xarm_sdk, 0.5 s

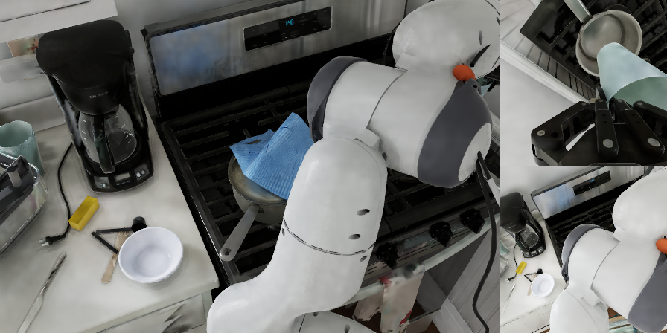R 467 -566 265, 32 -5 -94, 53 84 13, 5. Camera -243 115 969, 64 -14 -76, -22 -98 -1
arm.set_servo_cartesian([467.3, -566.1, 265.3, 172.1, 17.5, 145.6])
arm.set_gripper_position(51)

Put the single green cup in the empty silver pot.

arm.set_servo_cartesian([475.4, -558.3, 195.5, 172.3, 17.8, 145.3])
arm.set_gripper_position(2)
